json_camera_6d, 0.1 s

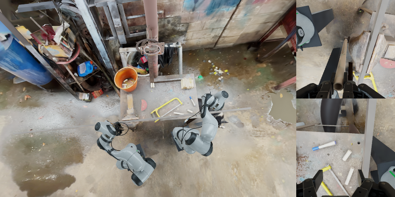R 590 60 1618, -15 28 95, 10 96 -26, 70. L -254 305 1526, 42 24 88, -18 -92 33, 18. Camera 1889, -6 -28 -96
{"right": {"position": [0.590, 0.060, 1.618], "rotation": [0.984, -0.054, 0.167, 0.098, 0.960, -0.263], "gripper": 0.070}, "left": {"position": [-0.254, 0.305, 1.526], "rotation": [-0.891, 0.300, 0.341, -0.183, -0.924, 0.335], "gripper": 0.018}}

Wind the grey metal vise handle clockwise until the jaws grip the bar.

{"right": {"position": [0.590, 0.060, 1.618], "rotation": [0.984, -0.054, 0.168, 0.098, 0.960, -0.263], "gripper": 0.070}, "left": {"position": [-0.192, 0.299, 1.523], "rotation": [-0.944, 0.208, 0.256, -0.131, -0.949, 0.287], "gripper": 0.000}}
